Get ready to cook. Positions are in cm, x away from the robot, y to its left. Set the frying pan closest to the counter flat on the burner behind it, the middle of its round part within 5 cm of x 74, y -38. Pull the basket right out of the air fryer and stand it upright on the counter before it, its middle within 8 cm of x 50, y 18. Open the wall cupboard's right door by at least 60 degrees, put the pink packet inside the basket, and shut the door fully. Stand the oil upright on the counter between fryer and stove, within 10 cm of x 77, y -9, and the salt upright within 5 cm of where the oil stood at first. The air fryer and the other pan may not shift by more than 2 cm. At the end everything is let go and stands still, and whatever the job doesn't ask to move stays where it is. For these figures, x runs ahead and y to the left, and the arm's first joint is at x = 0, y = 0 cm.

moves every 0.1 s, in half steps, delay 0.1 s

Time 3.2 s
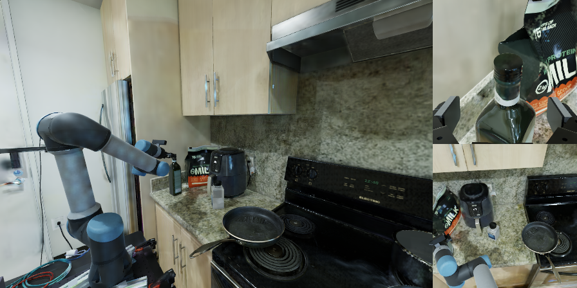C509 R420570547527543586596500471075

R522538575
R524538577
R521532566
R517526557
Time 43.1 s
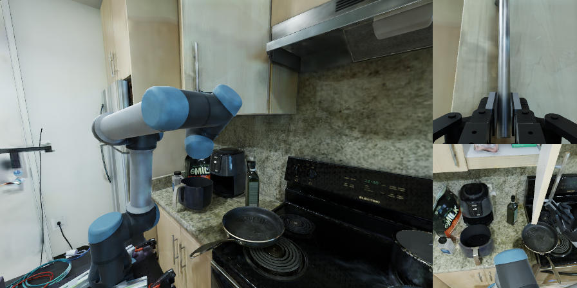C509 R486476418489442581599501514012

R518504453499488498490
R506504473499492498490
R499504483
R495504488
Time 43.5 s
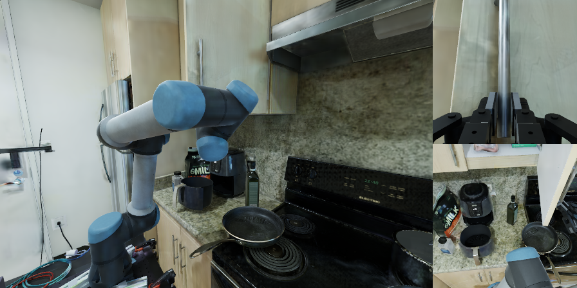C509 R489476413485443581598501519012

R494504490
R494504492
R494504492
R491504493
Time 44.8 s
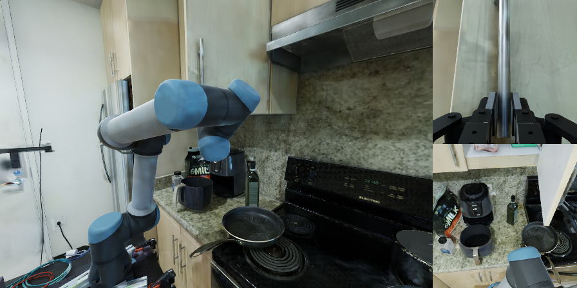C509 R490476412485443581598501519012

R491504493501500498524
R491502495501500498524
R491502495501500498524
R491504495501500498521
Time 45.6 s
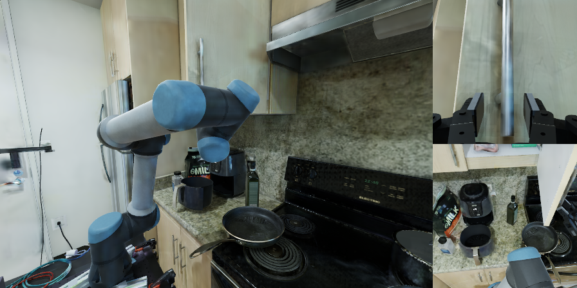C509 R488477412484443580598500519036

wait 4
R504510487
R506520473
R510550449502502501500
R516580428503504503500
R516624436508514502500
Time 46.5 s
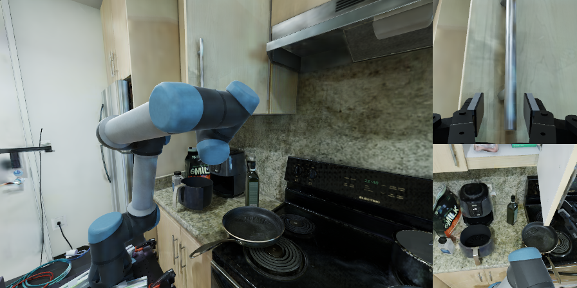C509 R489480408484443580598499519036

R514660452512522503500
R500668506512538503500
R486666556510552503500
R467626615503562503500
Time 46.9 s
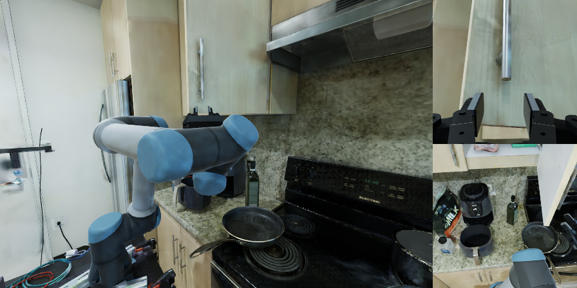C509 R490498404494439579600500508036

R455590658497568503500
R447554685492568506500
R443530700488570507500
R440514703486568506500
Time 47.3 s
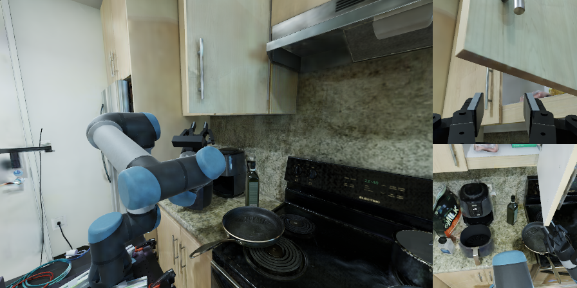C509 R485508423517439578598501479036

R441508701486566506500
R447502685483560508500
R454498670483552508500
R464490648483544510500
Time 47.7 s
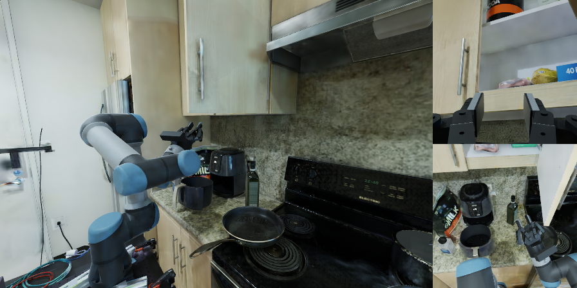C509 R478507446539444573588501453036

R472484634482538512500
R483476620481534515508
R492470610479530517508
R503460607476528520513
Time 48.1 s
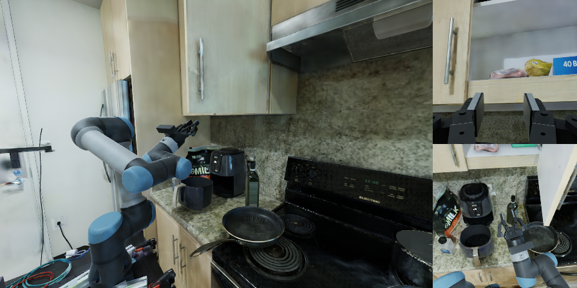C509 R474503463554451568579502438038

R510452605473526523513
R522438606469526529518
R531426604463524533514
R543410606457522540523
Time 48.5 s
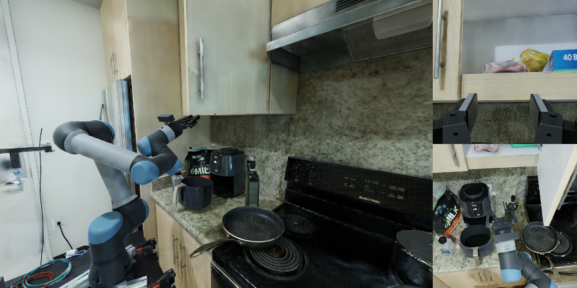C509 R476497473565462566572503431049

R551390606454520545520
R565376614451518548525
R576364621448516552521
R593370633450512550521
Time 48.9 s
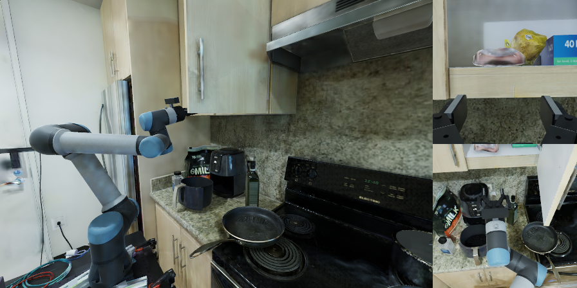C509 R483484485575486565566503425069

R608380639451510548515
R623400643457504542511
R636418645464500538506
R638436637470498531500
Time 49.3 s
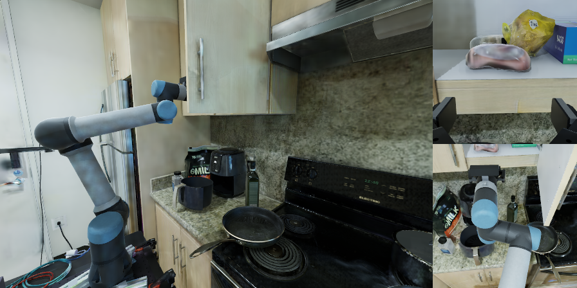C509 R497470501578513562562501422084

R636448630475496528500
R613462607481496522500
R592472586485496516500
R560484559491498510500
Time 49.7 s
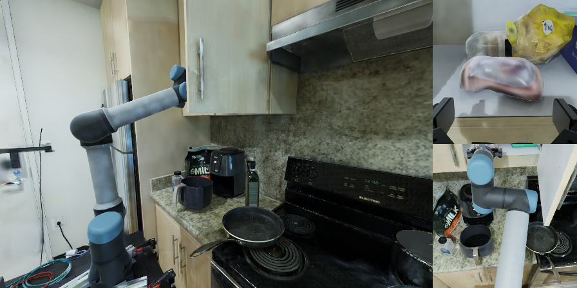C509 R513464516575528561563500422084

R535490537494498507500
R519494522
R509496513
R504498507
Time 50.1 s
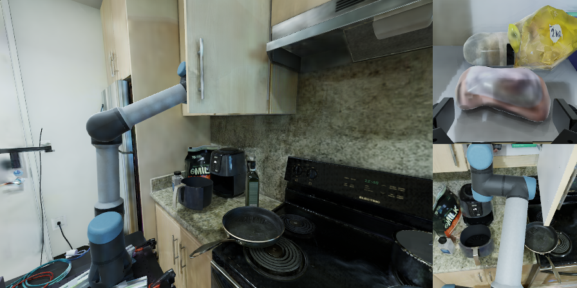C509 R517463520573531560564500423084

R503498505
R501498504
hold
hold
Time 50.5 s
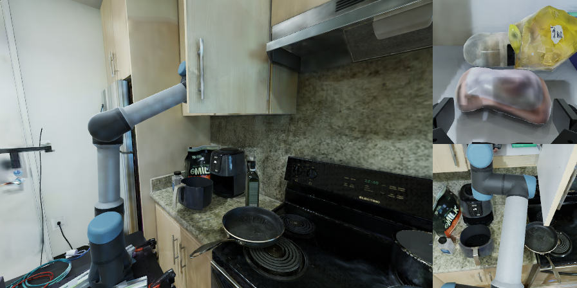C509 R517463520573531560564500423084

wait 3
R507498510495498495500
R517498521490496491500
R538492550479490479492
R556488574469484470492
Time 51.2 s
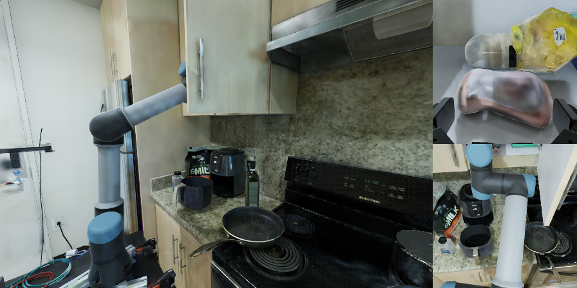C509 R519462523573531561565494424084

R574484598457480461486
R587482616451476455486
R595488619455478460488
R600494616464482467492
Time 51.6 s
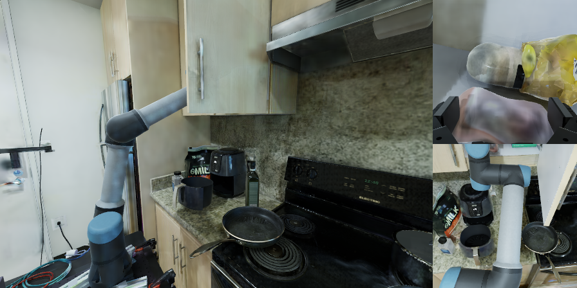C509 R527460534573530562569473433073

R591508597477488479495
R581522579487494488500
R557532554493498494500
R538540534
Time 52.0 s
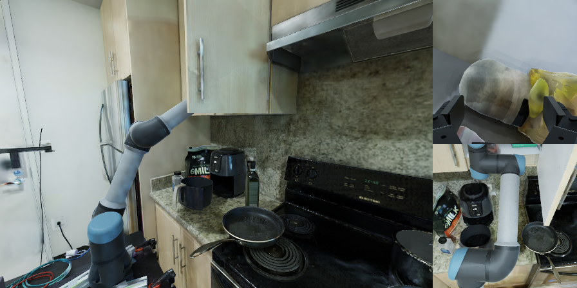C509 R539462546572530563569461439068

R510532509
R490522491
R468516472498502499500
R453508460
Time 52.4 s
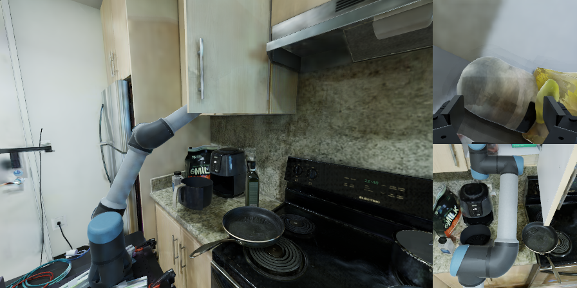C509 R539465547572530562569460439068

R444504447500506500500
R440502439500508500500
R445502430500510500500
R450502426500512500500
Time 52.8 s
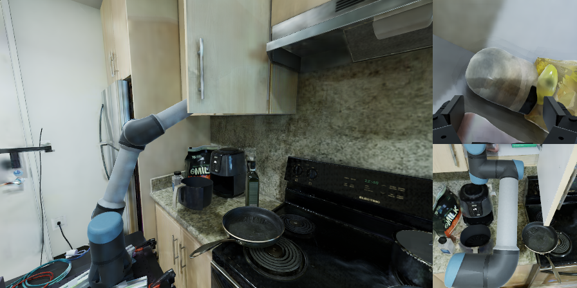C509 R532465541573530561568460438068

R461502418500514500500
R471502413500516500500
R484502410500518500500
R493502407500520500500
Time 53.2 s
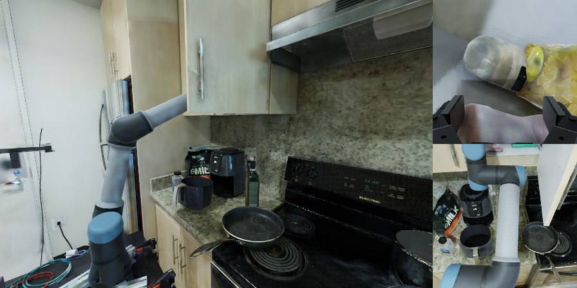C509 R528465532577530557564460435068

R501502415500518500500
R507502423500518500500
R505486447500512500500
R499470468502510501500
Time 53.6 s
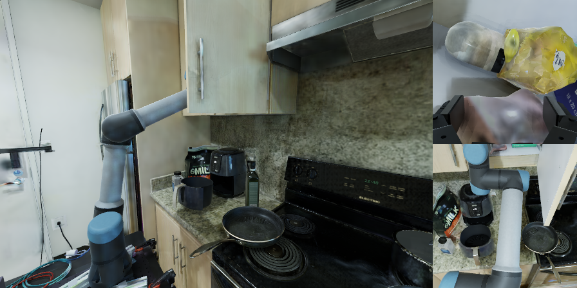C509 R528465522581529551559459430068

R471474471515512515507
R443480465530516527507
R420500452542522541514
R404516442553526548514
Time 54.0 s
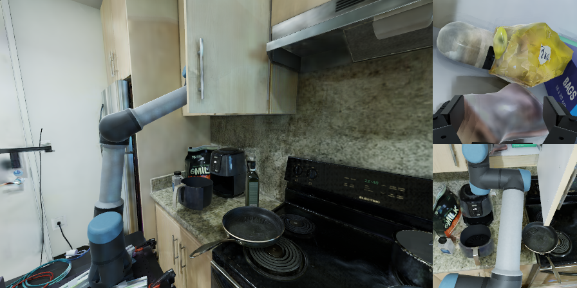C509 R524462519581531549558469425072

R411526446548524545513
R424530451541520539510
R449524467528514527506
R469518479518508518500
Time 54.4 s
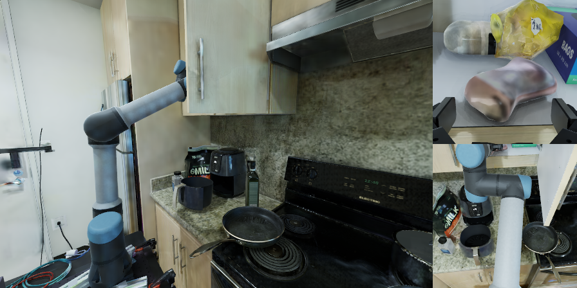C509 R514464513580536549554494416084

R483512487509504511500
R492508491505502505500
R497506495
R499506496
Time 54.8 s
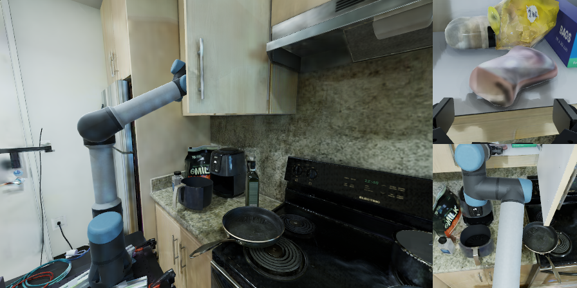C509 R512465512579537549553500415085

R499504496
R501504498
hold
hold
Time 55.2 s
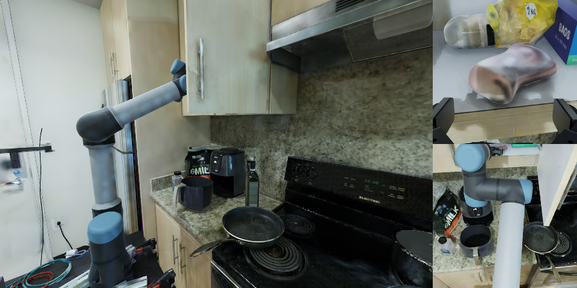C509 R512466511579538549553500415085

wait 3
R511498512493500494500
R521496523487498488500
R544496550473496478500
R564494574462494466500
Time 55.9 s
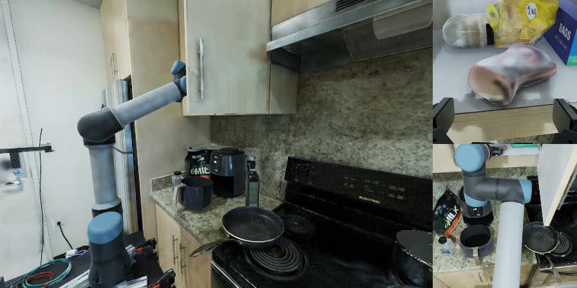C509 R513466513580537548553496415085

R580494591453494460500
R591494605447494454500
R595500596457494463500
R596506586466496472500
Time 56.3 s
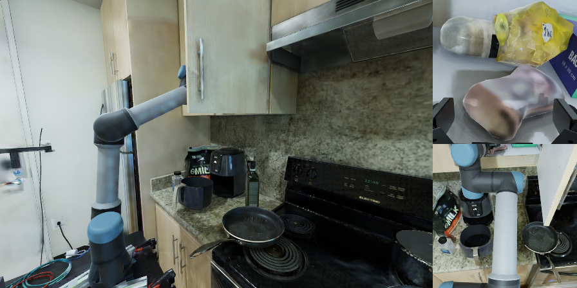C509 R525466525585532542552468421085

R586510562480496482500
R576512540489498488500
R547508509495498495500
R526504482
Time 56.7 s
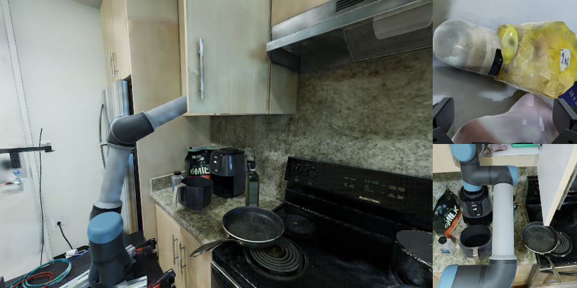C509 R533467530586530541551460423085

R507502462499496498500
R495500451
R489500445
R485498442500496500500
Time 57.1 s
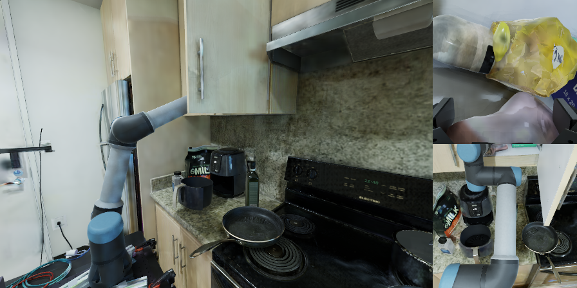C509 R534468526586529542551460424085

R485498442
R487498444500496500500
R475490457
R462482473502498501500
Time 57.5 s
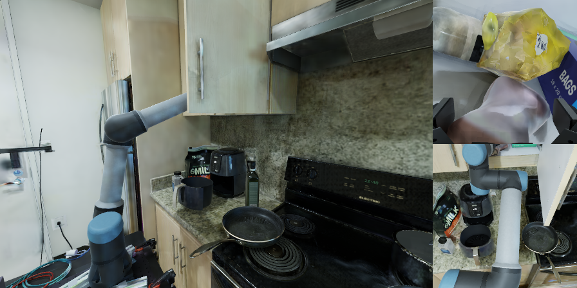C509 R532468519585530543552460425085

R438482470517510513500
R421486465535522524500
R406494457548534536500
R400500451556542543500
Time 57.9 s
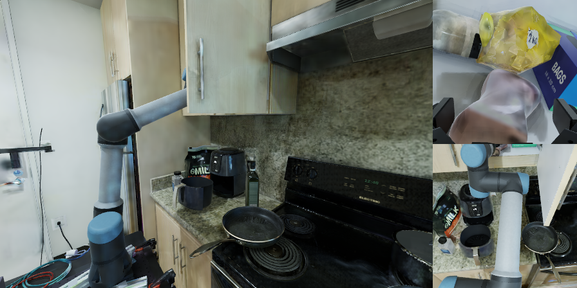C509 R525465515585531542550469419085

R411502454552538538500
R426504460545534533500
R449504473531522521500
R469502485519514514500
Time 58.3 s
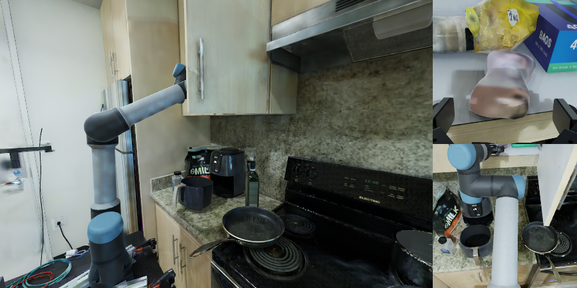C509 R515466510586536535540495408085

R481502493510508507500
R490502497505504504500
R494502498
R496502501
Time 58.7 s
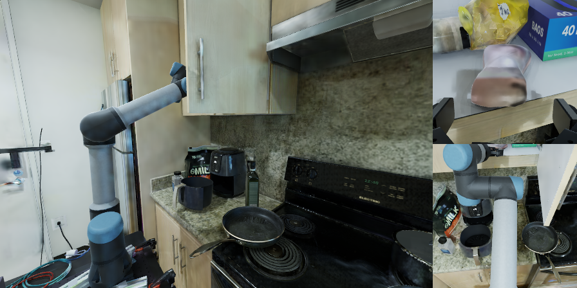C509 R513466509586537534537500407085

hold
hold
hold
hold
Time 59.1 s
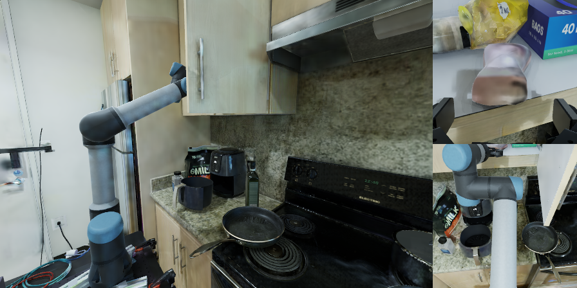C509 R513466509586537534536500407085

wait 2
R514504508498502499500
R527510516498504499500
R550520529500506500500
R570526539500508500500
R578530539500506500500
R583530536
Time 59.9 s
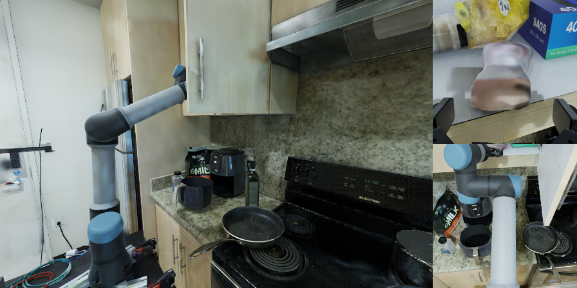C509 R519469513587538531534500406085

R582530534
R581528529
R570522524
R559518519
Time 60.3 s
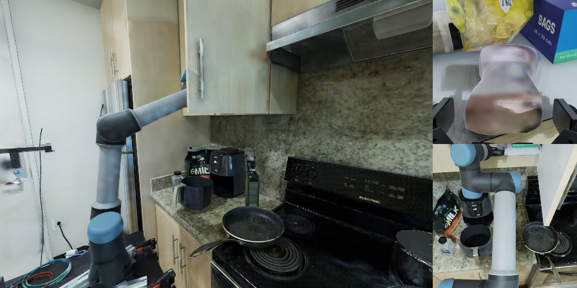C509 R528473517587538531533500406085

R540510513501502498460
R527504508501502498460
R515500504501500498460
R510496501
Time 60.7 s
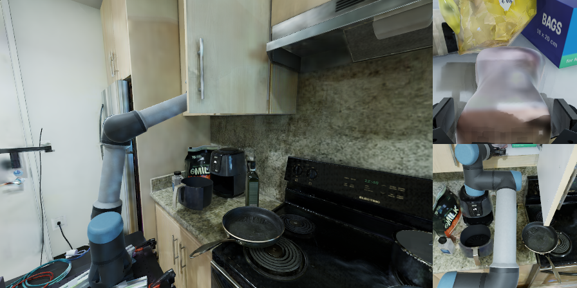C509 R533475518587538530533500406076

R506496500502500499460
R506496500502500499460
R504496499502500501460
R504496499500500500460
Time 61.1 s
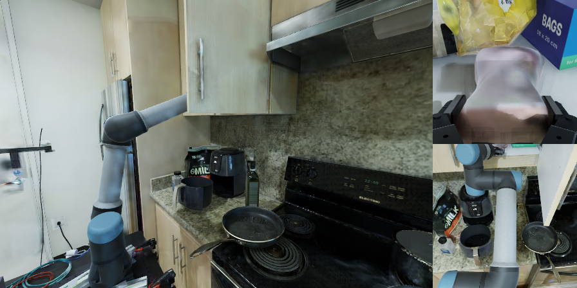C509 R533475518587538530533500406064

R502496501500500500460
hold
hold
hold
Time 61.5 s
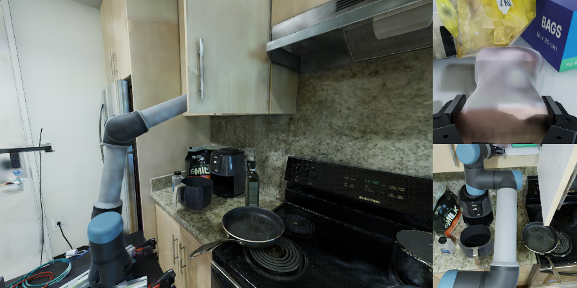C509 R534475518587538531533500406064

hold
R487494496
R476484491
R466476488
R458472486
R466476488
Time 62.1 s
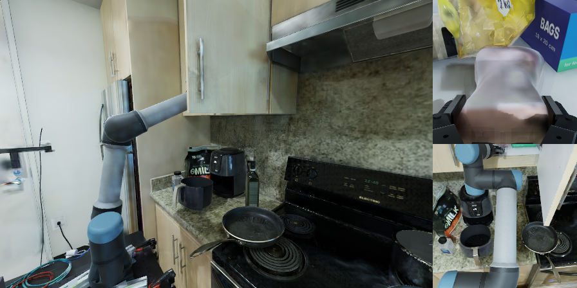C509 R531473517587538530533500406064

R475482493
R483490495
R490494497
R492494498
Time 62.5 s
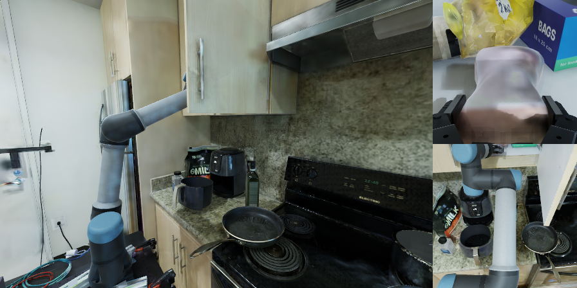C509 R529471517587538530533500406064

R494496498
R494498498
R496498499
hold
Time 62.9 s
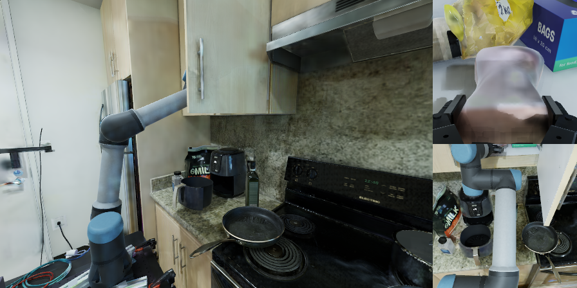C509 R528470516587538530533500406064

hold
R502504501
R502504501
R502504501
R502504501
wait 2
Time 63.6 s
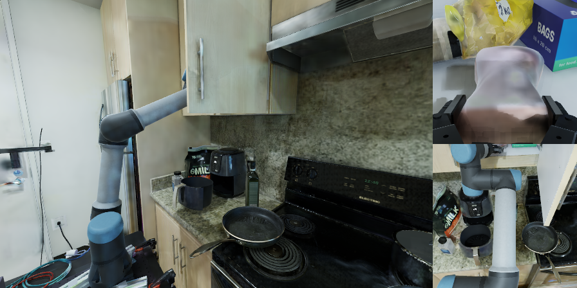C509 R528471516587538530533500406064

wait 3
R485498496
R467498493
R426498481
R391496473499500502490
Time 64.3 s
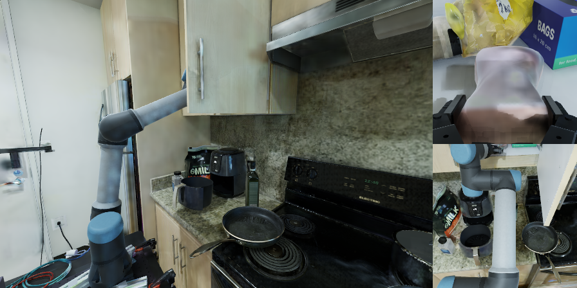C509 R524471515587538530533500406064

R357496463
R332494456499500504490
R317512456498498508490
R310530460495496511490
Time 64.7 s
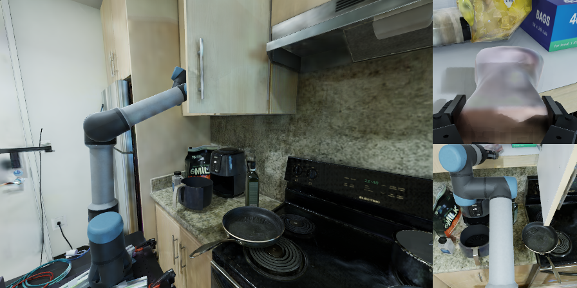C509 R509470512587539530533500406064

R324574477491488518490
R340612492487484523490
R370652511483478531490
R393680526482474534490
